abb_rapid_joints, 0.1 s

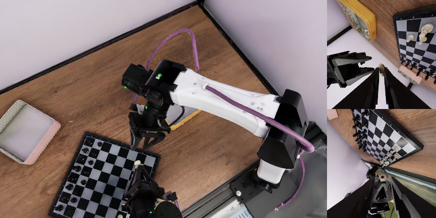R joints 30 112 97 -73 -45 47, 270 -13 169, -33 63 -71, -38 -77 -51, 33. L joints -72 76 44 -12 -42 96, 213 19 160, 81 -28 -52, -16 74 -66, 9. Camera 152 -9 750, 29 -19 -94, -52 -86 2
T_ROB_R: MoveAbsJ [29.6,111.9,96.9,-72.5,-44.9,46.6], vmax, fine, tool0;
T_ROB_R: g_MoveTo 33.0;
T_ROB_L: MoveAbsJ [-72.0,76.2,43.7,-12.1,-42.0,95.7], vmax, fine, tool0;
T_ROB_L: g_MoveTo 9.2;

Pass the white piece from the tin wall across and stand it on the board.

T_ROB_R: MoveAbsJ [23.2,111.2,94.7,-72.8,-43.7,52.1], vmax, fine, tool0;
T_ROB_R: g_MoveTo 33.7;
T_ROB_L: MoveAbsJ [-71.3,74.5,49.9,-32.2,-33.6,85.2], vmax, fine, tool0;
T_ROB_L: g_MoveTo 0.5;
